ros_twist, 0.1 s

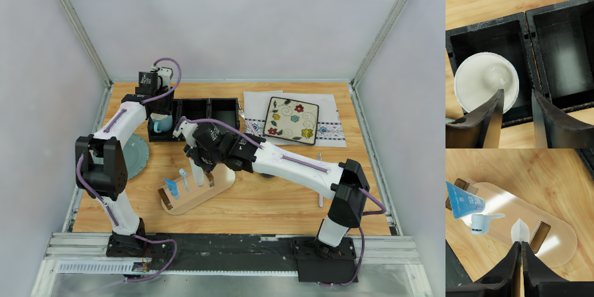R 218 104 208, 35 63 -69, 87 -49 0, 0. L 479 239 151, 70 -15 -70, -21 -98 0, 30. Camera -167 10 952, 50 2 -86, 1 -100 -1

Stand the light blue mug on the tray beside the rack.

right_twist: {linear: {x: -0.001, y: -0.001, z: 0.005}, angular: {x: 0.03, y: -0.01, z: 0.00}}
right_gripper: {position: 0.000}
left_twist: {linear: {x: 0.000, y: 0.000, z: 0.000}, angular: {x: 0.00, y: 0.00, z: 0.00}}
left_gripper: {position: 0.030}
